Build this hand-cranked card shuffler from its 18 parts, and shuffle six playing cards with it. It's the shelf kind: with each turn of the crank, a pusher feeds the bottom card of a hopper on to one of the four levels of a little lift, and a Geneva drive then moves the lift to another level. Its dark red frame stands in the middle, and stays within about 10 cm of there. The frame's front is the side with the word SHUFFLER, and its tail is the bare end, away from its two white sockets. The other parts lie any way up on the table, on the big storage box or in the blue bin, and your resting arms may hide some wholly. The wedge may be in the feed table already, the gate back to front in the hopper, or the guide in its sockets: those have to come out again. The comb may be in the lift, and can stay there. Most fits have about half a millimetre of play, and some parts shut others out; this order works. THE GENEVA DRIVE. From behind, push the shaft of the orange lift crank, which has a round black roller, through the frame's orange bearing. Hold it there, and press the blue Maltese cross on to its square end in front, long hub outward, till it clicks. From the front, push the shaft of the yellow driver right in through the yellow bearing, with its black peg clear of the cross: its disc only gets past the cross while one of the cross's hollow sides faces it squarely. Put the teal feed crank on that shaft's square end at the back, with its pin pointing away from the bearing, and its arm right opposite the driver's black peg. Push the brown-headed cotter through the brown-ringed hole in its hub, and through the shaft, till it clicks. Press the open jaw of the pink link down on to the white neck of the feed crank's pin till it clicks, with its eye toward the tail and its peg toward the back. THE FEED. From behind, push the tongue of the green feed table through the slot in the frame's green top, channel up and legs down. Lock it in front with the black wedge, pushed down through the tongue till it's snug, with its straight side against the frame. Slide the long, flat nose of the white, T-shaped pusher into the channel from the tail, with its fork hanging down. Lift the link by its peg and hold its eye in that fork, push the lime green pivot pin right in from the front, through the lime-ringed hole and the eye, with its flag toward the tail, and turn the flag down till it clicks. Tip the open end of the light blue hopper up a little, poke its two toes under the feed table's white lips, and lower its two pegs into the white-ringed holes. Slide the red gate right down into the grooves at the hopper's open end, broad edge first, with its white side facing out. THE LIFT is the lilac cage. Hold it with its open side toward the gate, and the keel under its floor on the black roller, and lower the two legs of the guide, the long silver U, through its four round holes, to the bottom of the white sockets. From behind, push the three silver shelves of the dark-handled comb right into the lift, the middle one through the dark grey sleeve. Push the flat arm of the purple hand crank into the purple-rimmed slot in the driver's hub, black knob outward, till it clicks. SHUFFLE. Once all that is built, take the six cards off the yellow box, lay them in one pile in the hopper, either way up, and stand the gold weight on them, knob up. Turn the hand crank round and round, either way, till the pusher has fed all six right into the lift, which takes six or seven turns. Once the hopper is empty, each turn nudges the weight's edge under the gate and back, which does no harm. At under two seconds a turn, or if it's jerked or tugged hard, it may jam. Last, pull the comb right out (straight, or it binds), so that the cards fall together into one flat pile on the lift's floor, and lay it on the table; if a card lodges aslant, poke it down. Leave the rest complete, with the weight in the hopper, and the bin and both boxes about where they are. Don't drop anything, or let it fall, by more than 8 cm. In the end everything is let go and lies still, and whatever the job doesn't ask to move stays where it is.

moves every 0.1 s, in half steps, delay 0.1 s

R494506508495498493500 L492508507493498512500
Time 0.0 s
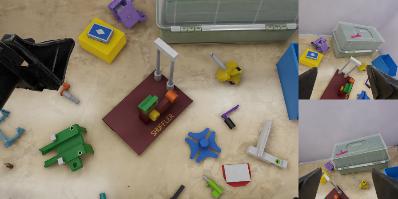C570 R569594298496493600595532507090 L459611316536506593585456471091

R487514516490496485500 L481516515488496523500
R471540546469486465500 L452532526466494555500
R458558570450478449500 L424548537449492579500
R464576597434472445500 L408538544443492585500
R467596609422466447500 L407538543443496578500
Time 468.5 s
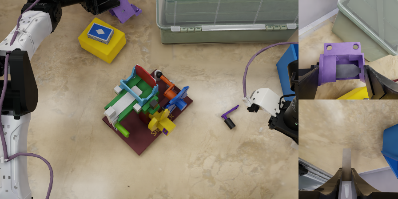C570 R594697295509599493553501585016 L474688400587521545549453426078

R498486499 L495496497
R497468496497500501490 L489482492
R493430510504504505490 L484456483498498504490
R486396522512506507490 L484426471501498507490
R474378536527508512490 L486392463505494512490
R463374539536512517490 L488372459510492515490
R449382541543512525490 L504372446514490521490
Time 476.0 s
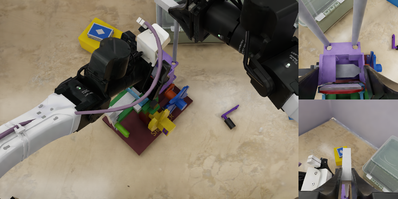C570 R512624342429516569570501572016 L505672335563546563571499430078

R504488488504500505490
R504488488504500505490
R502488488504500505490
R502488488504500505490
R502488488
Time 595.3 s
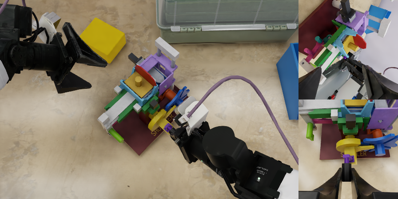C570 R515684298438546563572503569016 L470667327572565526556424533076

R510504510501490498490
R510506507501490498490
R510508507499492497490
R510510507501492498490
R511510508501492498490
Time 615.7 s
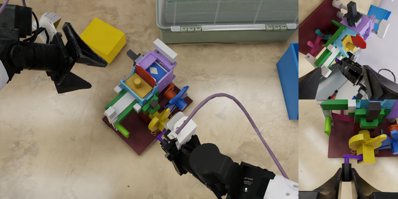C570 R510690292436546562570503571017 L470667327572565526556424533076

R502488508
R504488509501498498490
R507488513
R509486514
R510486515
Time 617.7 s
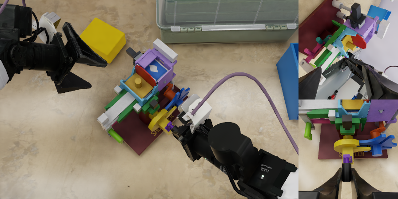C570 R516684299436546562571503571016 L470667327572565526556424533076

R529516522500502491490
R527520521500500491490
R523522517501498494490
R519524515501496494490
R520528518501496494490
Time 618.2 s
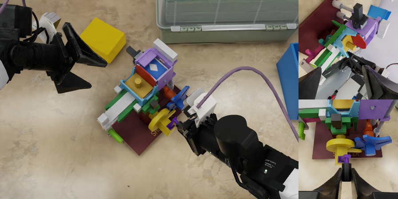C570 R519685302437547561571504570016 L470667327572565526556424533076

R521530516501498494490
R521534516501498494490
R518536514503498495490
R518540514501498494490
R517540511501498494490
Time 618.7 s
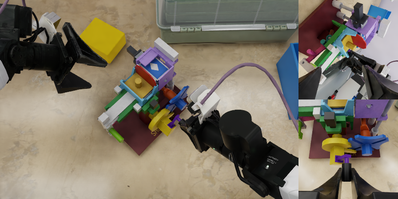C570 R521686304436547561570504571017 L470667327572565526556424533076

R515540510501496494490
R514540508500496496490
R513544505
R511544501
R509544500
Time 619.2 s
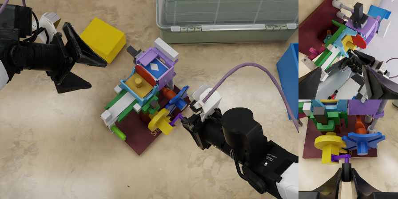C570 R523689306437547561571503571017 L470667327572565526556424533076

R507546499
R507546499
R506544497499494497490
R505536496499494497490
R501536494498494499490
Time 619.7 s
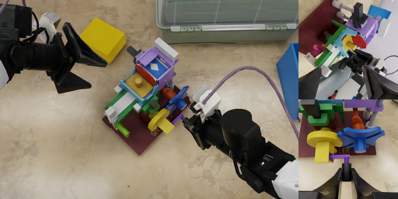C570 R524693307438548562571502570016 L470667327572565526556424533076

R500538491498494499490
R498540490498494499490
R497540489498494499490
R498538487498494499490
R497538489
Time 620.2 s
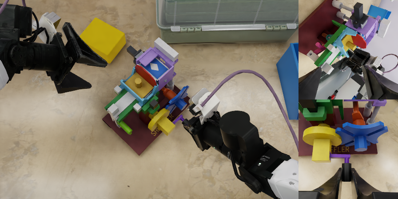C570 R524697307438548562571502570016 L470667327572565526556424533076

R499532488
R496532486
R493530483
R492532482
R490534481
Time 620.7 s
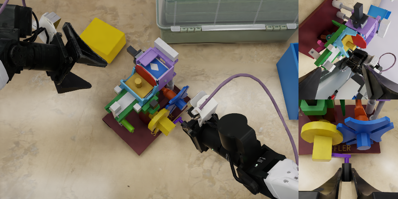C570 R523699306438548562571501571017 L470667327572565526556424533076

R490532481
R490532481498496504490
R493524483498496504490
R492522482498496504490
R488520480
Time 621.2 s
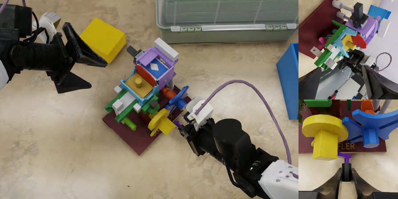C570 R522702305437548561570501571017 L470667327572565526556424533076

R485522476
R484522475498496504490
R484520478497496505490
R484518478499496506490
R487514482499496506490
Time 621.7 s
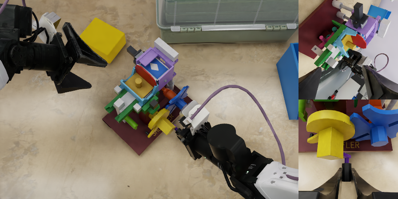C570 R520705303438549561570501571017 L470667327572565526556424533076

R487512482500496504490
R485508481
R484508478
R483508477499496506490
R480506478499496506490
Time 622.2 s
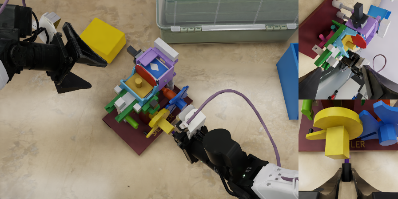C570 R518705301438549561570501571017 L470667327572565526556424533076

R480504478499496506490
R484504483501498507490
R487502486
R489500487
R489498487
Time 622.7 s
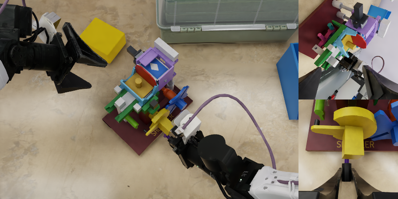C570 R515706298436548560569502572017 L470667327572565526556424533076

R489496487
R489496487
R489494487
R487492486
R489490487500502500490
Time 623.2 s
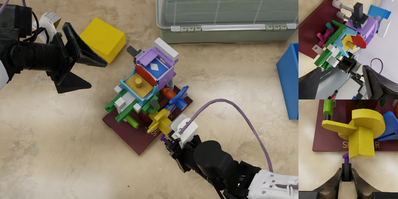C570 R513705295435547560569502572017 L470667327572565526556424533076

R492494489
R495498493
hold
hold
hold
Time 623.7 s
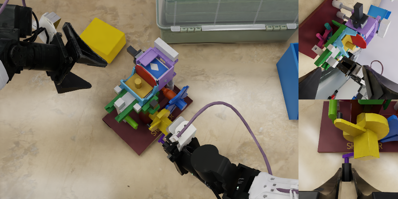C570 R511703294436546561570502572017 L470667327572565526556424533076

hold
R496498495
R492494494500498500490
R490490493
R490486493
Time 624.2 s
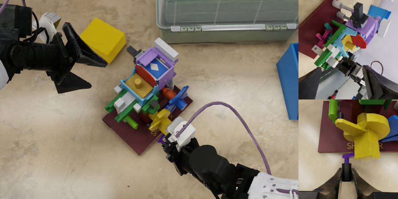C570 R511703294436547561570502571017 L470667327572565526556424533076

R490482493498498504490
R489480494
R489480494
R488482493
R489480494
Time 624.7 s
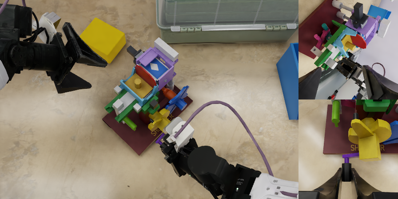C570 R509700292435546561569503572017 L470667327572565526556424533076

R491484495
R493482496
R495482497
R495478497
R496476498501500503490
